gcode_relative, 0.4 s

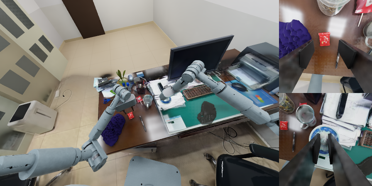R 661 -27 186, 27 22 -94, 64 -77 0, 17. L 556 248 85, 5 1 -100, 57 -82 2, 58. Base. Head 14 54. Camera 261 12 777, 56 22 -80, 21 -97 -12

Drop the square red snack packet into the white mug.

T1 G91 G1 X0.0 Y0.0 Z0.0 A0.0 B0.0 C0.0 S10.3
T2 G91 G1 X-4.8 Y8.2 Z-6.1 A-0.6 B2.7 C2.5 S57.9
